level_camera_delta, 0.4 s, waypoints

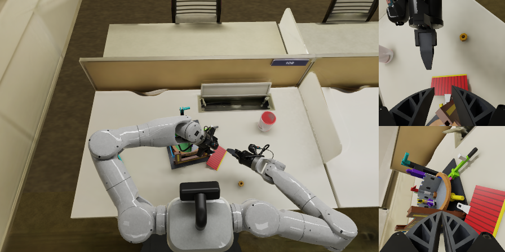R 214 1119 469, -70 42 58, 54 84 4, 0. L 134 1038 451, 53 85 4, -48 33 -81, 33. Camera 1272, 1 87 48, 100 -1 0

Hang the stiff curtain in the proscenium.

R500507502495501496549 L497519484488489505501
